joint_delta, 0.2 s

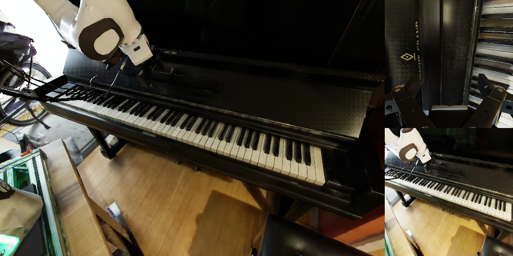R joints -1 14 18 -141 11 181 67, 563 172 145, 40 19 -90, -79 -42 -44, 88. Camera 271 -411 476, 43 56 -70, 76 -65 -5

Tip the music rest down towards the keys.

R530547476538502528525500
